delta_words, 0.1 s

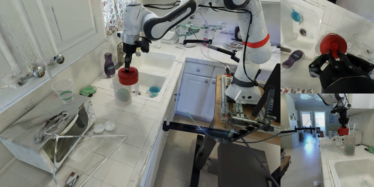R -75 488 840, -14 99 2, -6 1 -100, 27. Camera 780, 0 62 78, 100 0 0

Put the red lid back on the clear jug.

R left 30 up 13 away 19 ccw 1 tipleft 2 close 27
